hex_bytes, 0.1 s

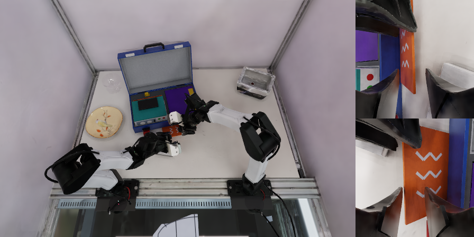R -3 889 446, -67 74 -7, -21 -9 97, 31. L -67 898 412, 70 44 56, 14 68 -72, 37. Camera 962, -2 86 50, 100 3 0

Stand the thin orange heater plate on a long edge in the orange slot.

800800800800800800A477E880082780080080091C
